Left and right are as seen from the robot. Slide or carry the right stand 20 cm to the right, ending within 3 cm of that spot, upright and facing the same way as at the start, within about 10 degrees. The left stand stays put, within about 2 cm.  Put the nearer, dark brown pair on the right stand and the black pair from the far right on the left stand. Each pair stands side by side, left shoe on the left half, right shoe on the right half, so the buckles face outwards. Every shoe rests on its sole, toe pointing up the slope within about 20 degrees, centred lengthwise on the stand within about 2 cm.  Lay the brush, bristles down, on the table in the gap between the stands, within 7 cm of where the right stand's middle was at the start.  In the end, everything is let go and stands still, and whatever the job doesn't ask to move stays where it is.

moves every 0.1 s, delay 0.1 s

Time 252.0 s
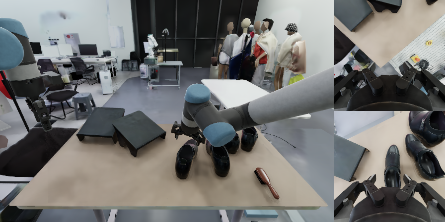C526 R521612395497592540593517468085 L399571362501600499575499434085

R489509493
R499505497
R501503498
R501503498
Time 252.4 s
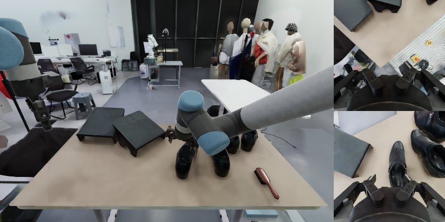C526 R516614393496591542594518470085 L399571362501600499575499434085

R501503498
R501503498
R501502499
R501502499
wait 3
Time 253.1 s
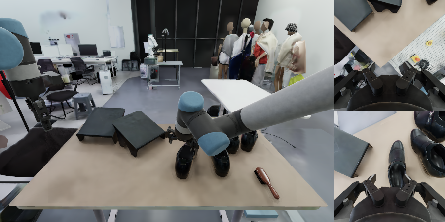C526 R516615392496591541594518470085 L399571362501600499575499434085

hold
R499506501499500500460
R498512503499500500460
R497516504500500500460
R498511504501500501460
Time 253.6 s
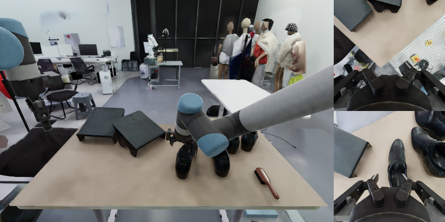C526 R516618393496591540594517470064 L399571362501600499575499434085

R498511503501500501473
R498512503500500500485
R498516504
R498516504
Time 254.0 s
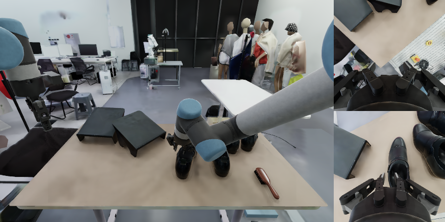C526 R516622394496591541594518470030 L399571362501600499575499434085

R497515505
R497515505
R498513504
R498513504
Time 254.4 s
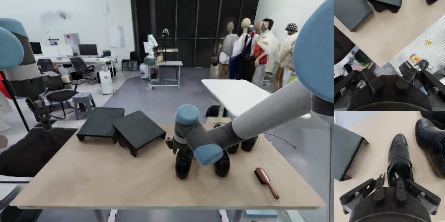C526 R515628395496591541594517470030 L399571362501600499575499434085

R498512504
R498511503
R499504502
R499499502
